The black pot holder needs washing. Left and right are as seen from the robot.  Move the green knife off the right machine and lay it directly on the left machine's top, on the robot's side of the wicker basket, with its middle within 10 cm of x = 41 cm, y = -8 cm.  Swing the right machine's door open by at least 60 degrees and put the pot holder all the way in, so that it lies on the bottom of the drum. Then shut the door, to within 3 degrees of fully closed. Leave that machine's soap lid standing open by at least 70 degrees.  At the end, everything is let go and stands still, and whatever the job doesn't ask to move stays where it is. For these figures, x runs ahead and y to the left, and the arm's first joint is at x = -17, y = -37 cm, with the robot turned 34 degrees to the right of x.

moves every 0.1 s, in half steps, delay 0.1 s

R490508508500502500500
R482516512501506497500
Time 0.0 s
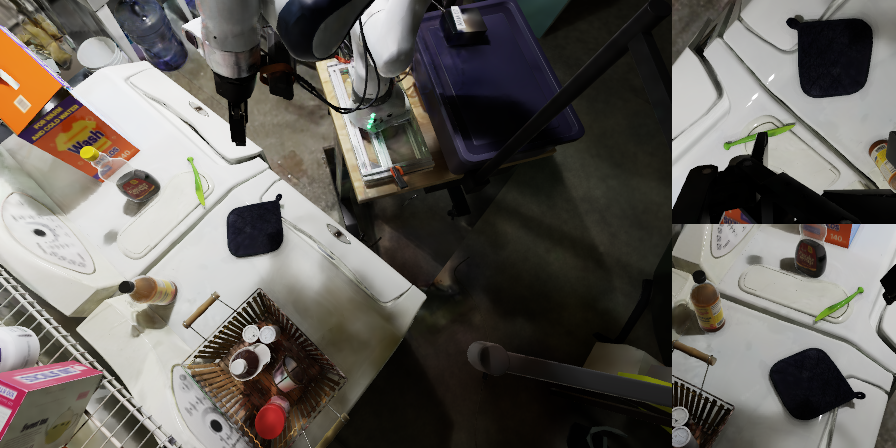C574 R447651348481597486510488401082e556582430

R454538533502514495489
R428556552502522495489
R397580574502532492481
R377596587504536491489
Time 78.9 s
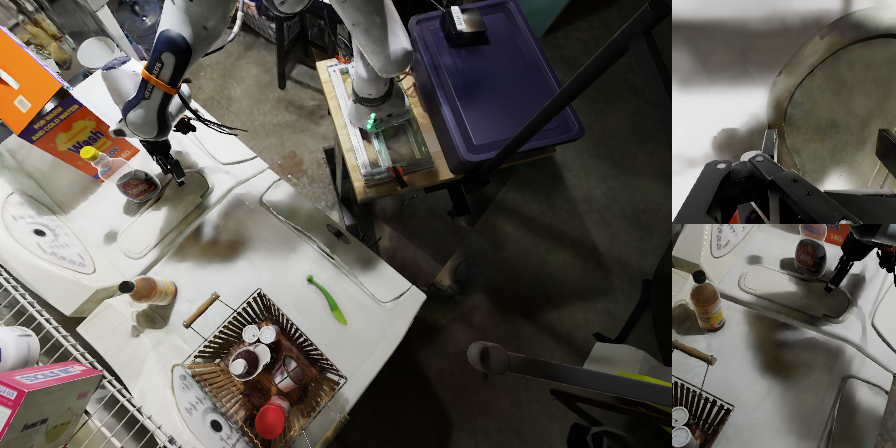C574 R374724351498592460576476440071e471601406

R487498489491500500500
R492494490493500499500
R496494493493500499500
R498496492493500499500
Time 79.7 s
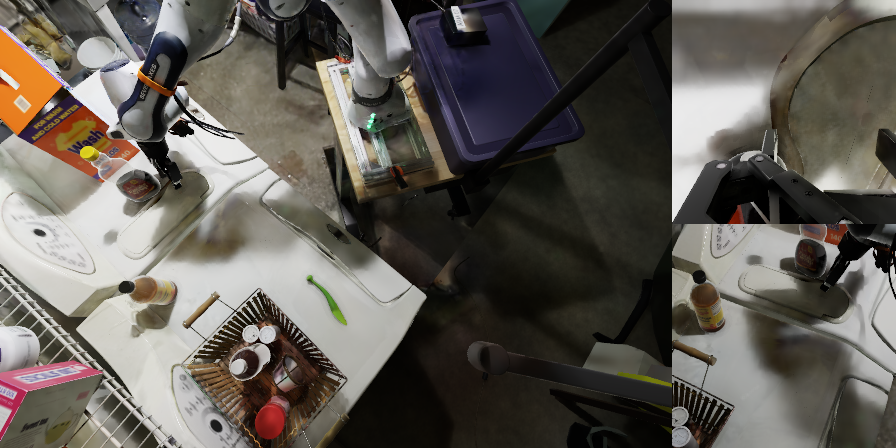C574 R372724349497590457576474440071e469603406

hold
R503498498
R503498498
R504498500
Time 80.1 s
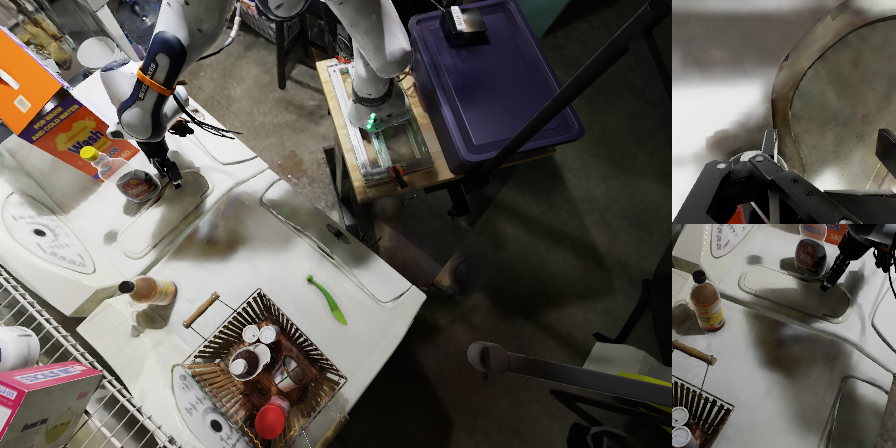C574 R372724349498590457576474441071e469603406

R503504501
R503510501
R503512501
R503518501
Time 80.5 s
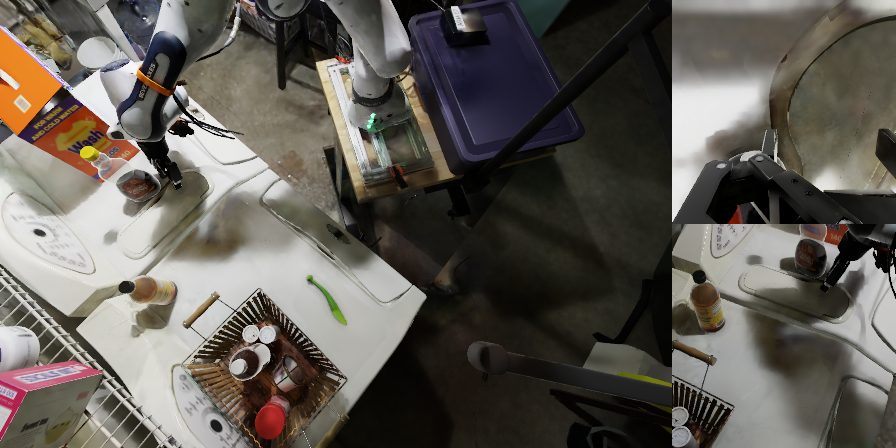C574 R373725349498590457576473441071e469603406

R503520501
R500518500
R498520501
R496520500
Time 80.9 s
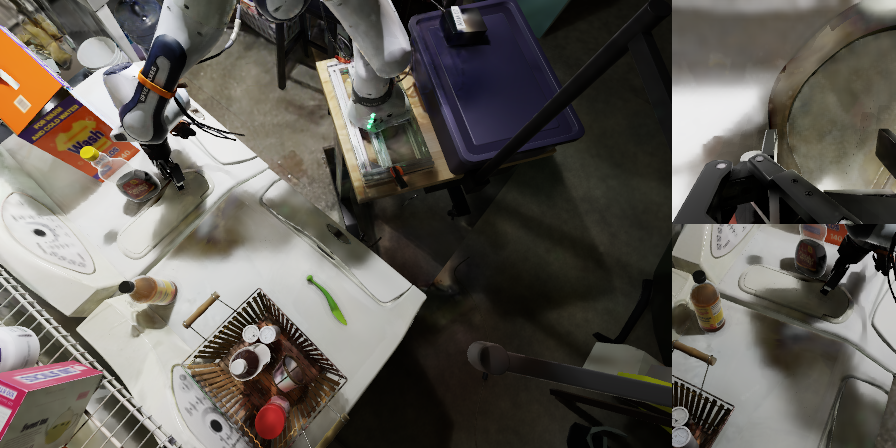C574 R374727349500590457576472442071e468604406

R494518501
R491518500
R491522500
R500500500500500500500
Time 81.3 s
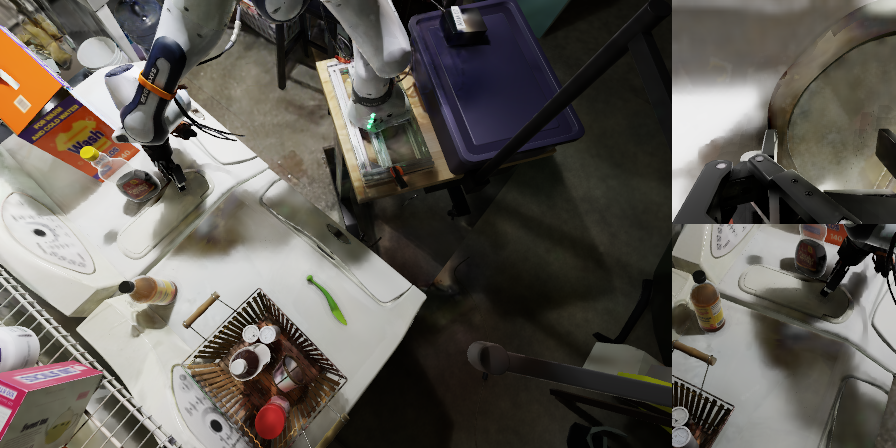C574 R374728349500590456576472442071e468605406

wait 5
R505502497
R511502491
R519504485
R524504482504502503500
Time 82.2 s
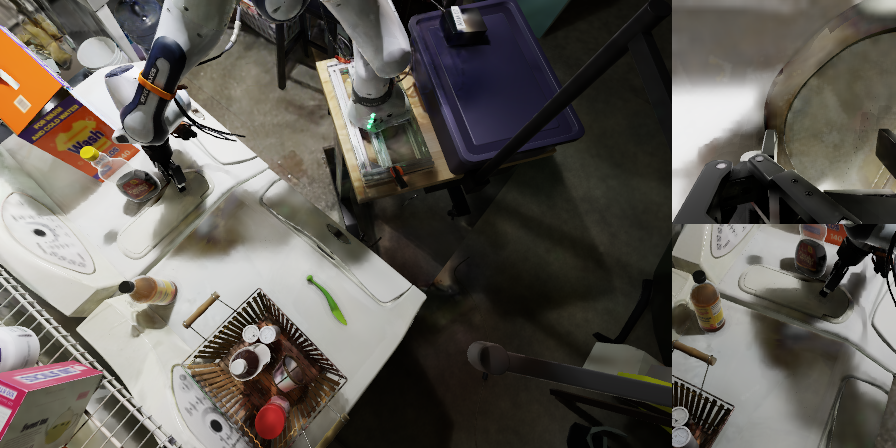C574 R374728347500590456577471443071e468605406

R528506480
R534508479505504504500
R539508476504504503500
R543508471
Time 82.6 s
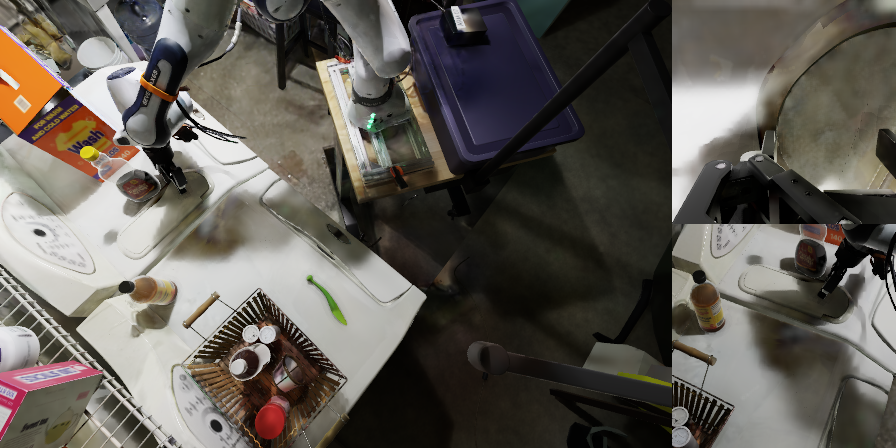C574 R375728347498590456577473442071e468604406

R543506471
R543506471
R543506471
R543506471
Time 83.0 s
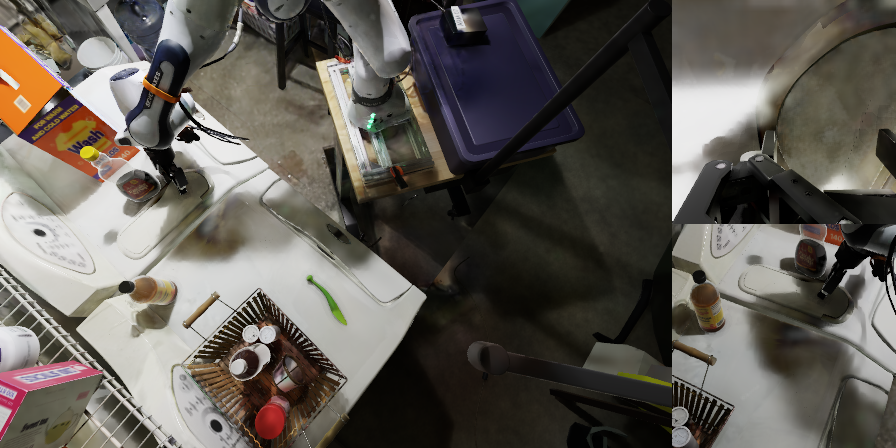C574 R375728347497590457577475442071e468604406

R543506471
R543506471
R543506471
R543506471
R546498472
R546492472499500494500
R546484472497498490500
R548474471496498489500
R550464470492496486500
R551454469491496484500
R550448470491496484500
R550444470491496484500
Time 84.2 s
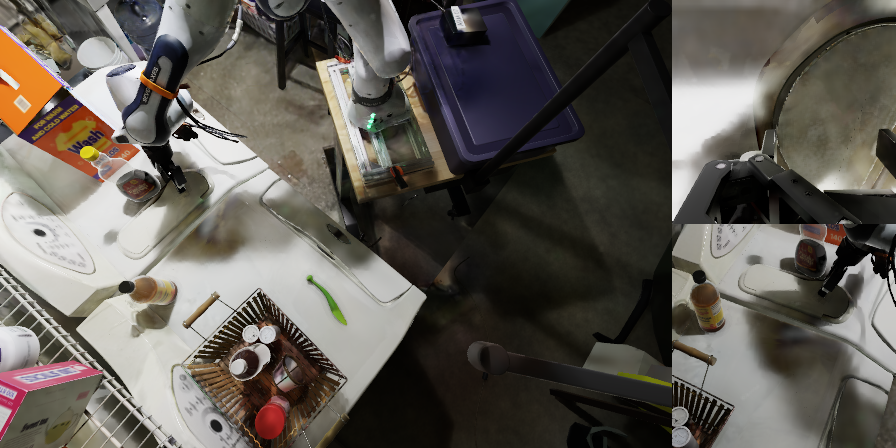C574 R375725347499589455577472443071e469603407

R548442471492496486500
R544442473495498487500
R547440469496498489500
R549438468497500490500
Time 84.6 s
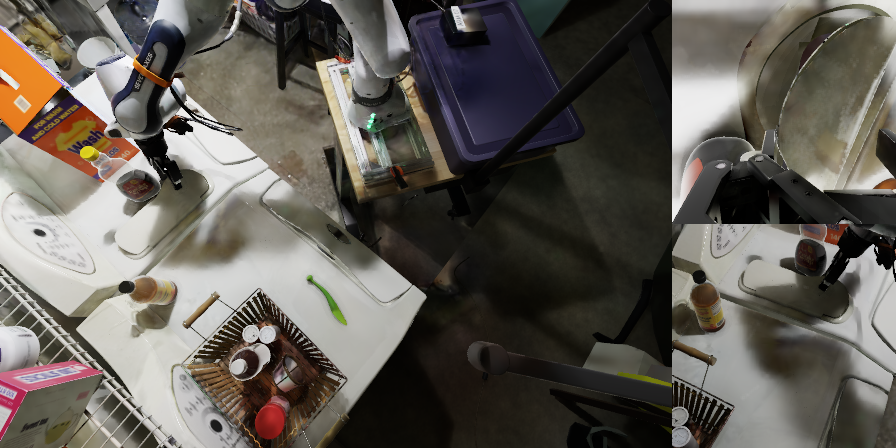C574 R376717345503588452577468445071e472600408

R556440462501500493493
R565442457503502496493
R576448455506504499482
R584454458509504500487
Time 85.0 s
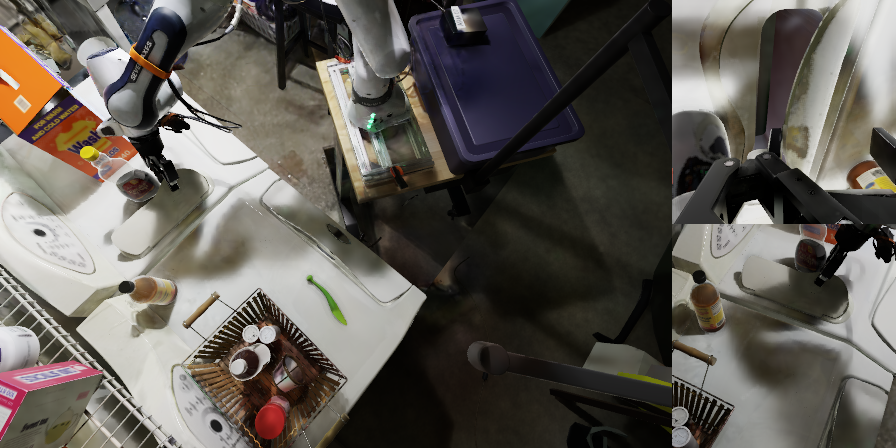C574 R380709339504587450577466446062e476596408

R581464464509504500482
R574474472510504501491
R557484487508504502489
R544492493508506502500
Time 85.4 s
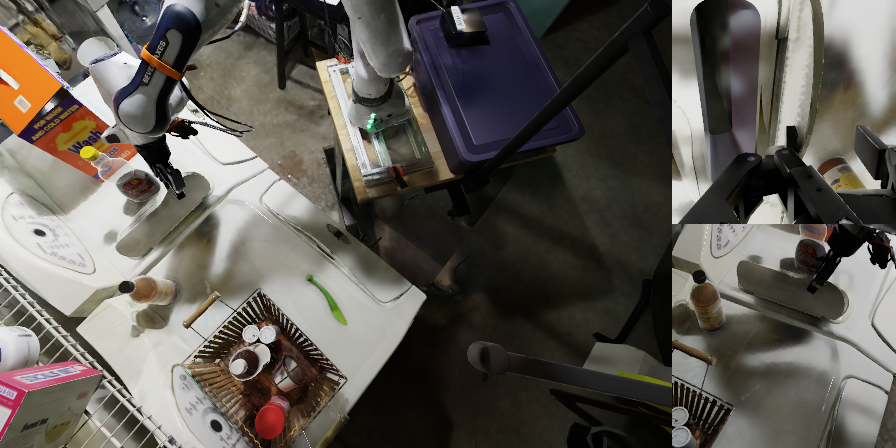C574 R390704331506587451577465447043e481593407

R530496504506506503500
R519498510506506503500
R509488516506506503500
R504478519506506503500
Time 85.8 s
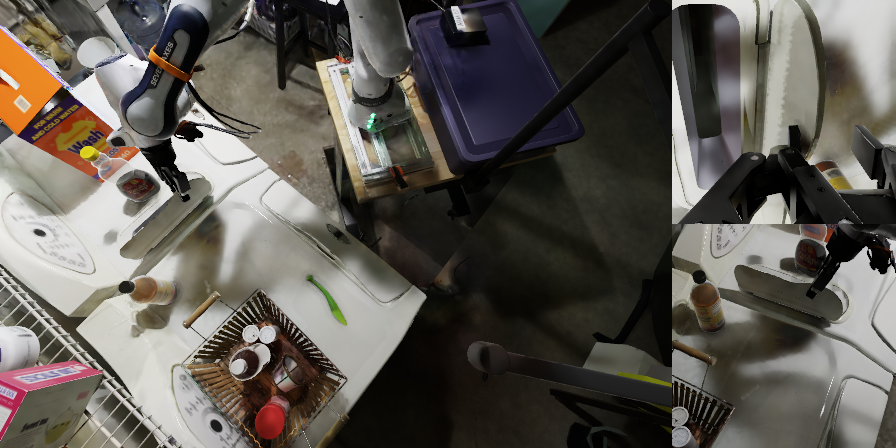C574 R392703330506587451577465447040e483591407

R495454528506506503500
R490436540506504503500
R501420559506504503514
R514412575505504502514
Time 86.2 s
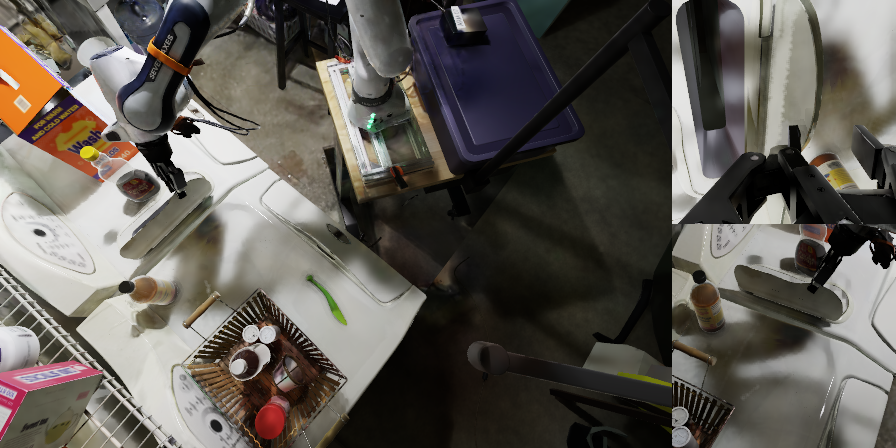C574 R390697333504587451577466446043e486589409

R531410588506504499527
R547414600506504499519
R554426596506504499525
R553436587507502501520
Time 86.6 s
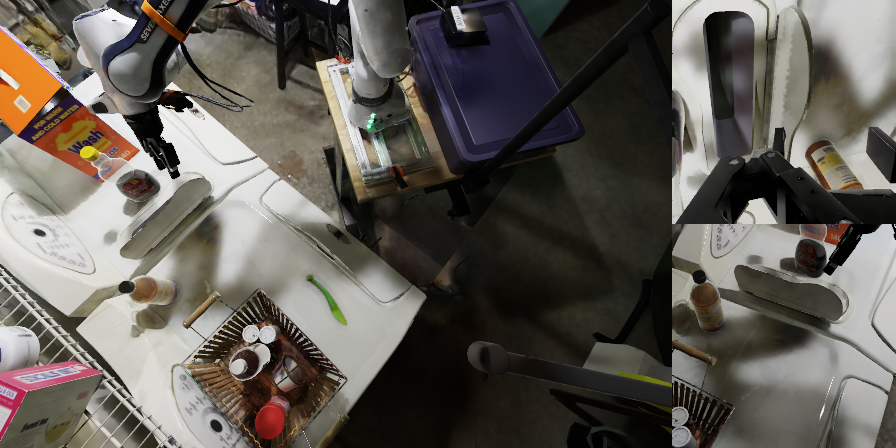C574 R392684343504587451577466445068e493585414

R547456568507502501515
R540470551507500501506
R531488535507500501500
R524498526
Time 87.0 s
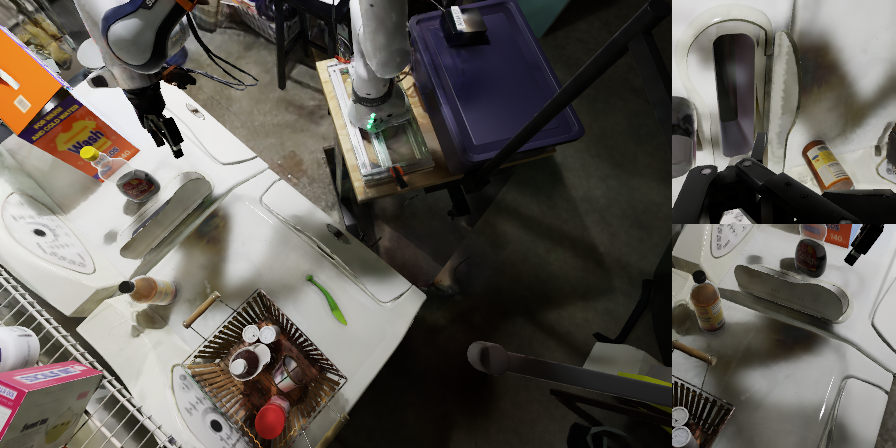C574 R396678350503587451576466445082e500581417

R518502520
R515502519
R512500518
R511498515
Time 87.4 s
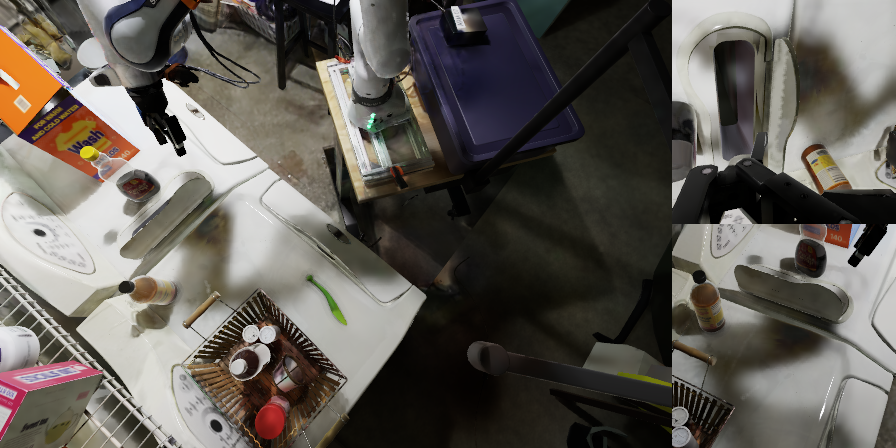C574 R397679351504588453577467445082e502581417

R509496509
R506496503
R504498500
hold
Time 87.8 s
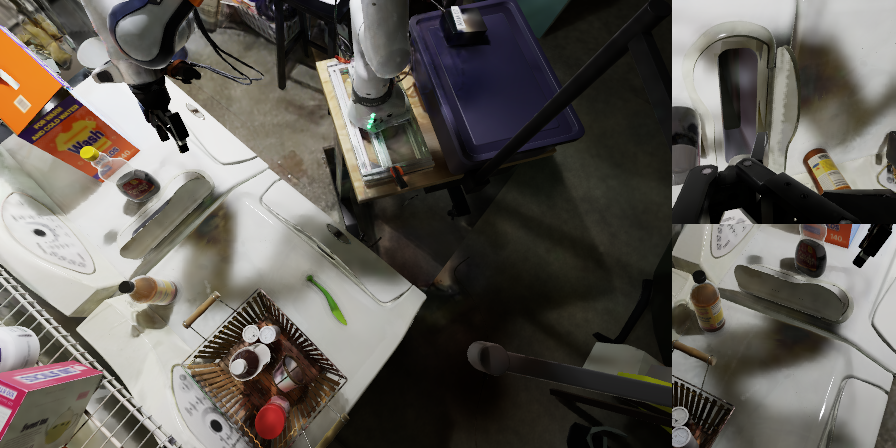C574 R398678353503589454577468444082e503580418

R498502497
R496502497
R496502497
R495502498
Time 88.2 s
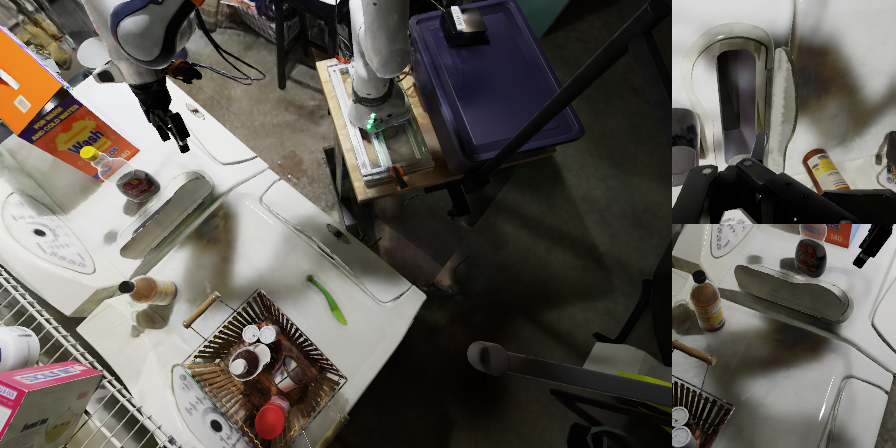C574 R399678353503589454576468444082e504580418

R495502498
R495502498
R495502498
R495502498
R496502497
R495502498
R495502498
R495502498
R495500498
R495498498
R496498497
hold
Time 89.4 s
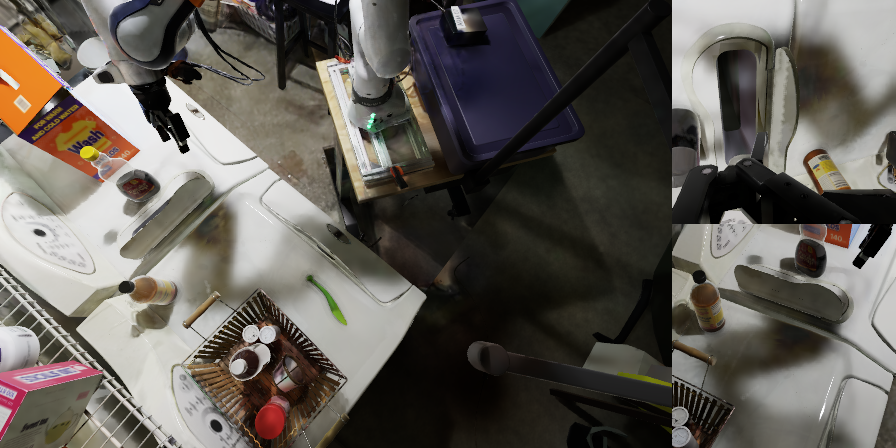C574 R398678353503589454576468444082e503580418

hold
hold
hold
hold
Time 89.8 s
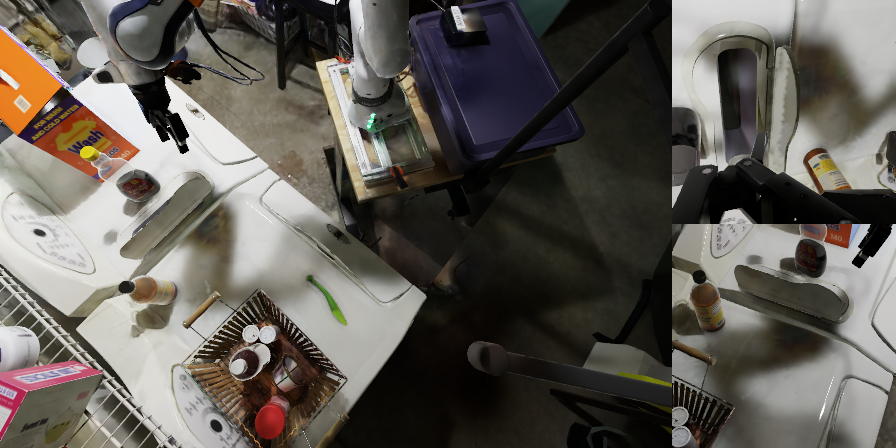C574 R398678353503589454576468444082e503580418

hold
hold
hold
hold
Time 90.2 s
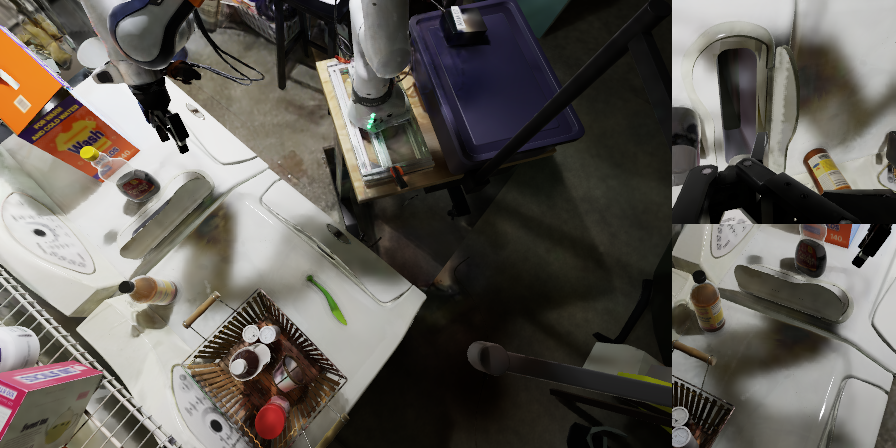C574 R398678352503589454576468444082e503580418

hold
hold
hold
hold
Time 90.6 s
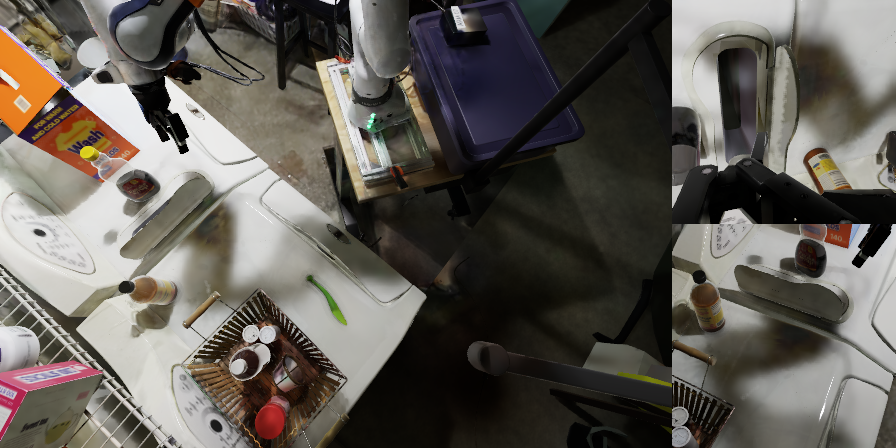C574 R398678352503589454576468444082e503580418

done
